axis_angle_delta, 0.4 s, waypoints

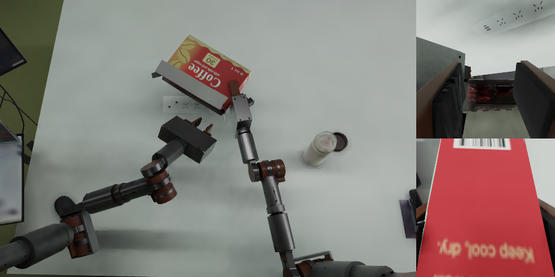R 641 -109 182, 98 21 1, 2 -1 -100, 42. L 515 -17 174, 67 -43 -61, 54 84 0, 34. Camera 79 -39 1191, 36 1 -93, 1 -100 0

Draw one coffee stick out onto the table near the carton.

right rotation: 0.43 -0.90 -0.03 0.1; gripper: 4.0
left position: 1.8 -0.9 -1.1; rotation: -0.21 -0.98 0.00 2.2; gripper: 2.3
